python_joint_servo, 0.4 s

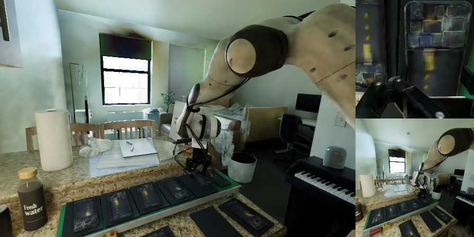R joints 29 40 -31 -112 36 142 152, 609 -11 105, 2 3 -100, 7 -100 -3, 76. Camera -20 470 547, 85 -48 -20, -48 -87 4
arm.servo_j([0.508, 0.695, -0.535, -1.947, 0.632, 2.485, 2.659])
arm.gripper.move(0.076)

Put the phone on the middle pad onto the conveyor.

arm.servo_j([0.530, 0.842, -0.570, -1.844, 0.716, 2.455, 2.703])
arm.gripper.move(0.062)
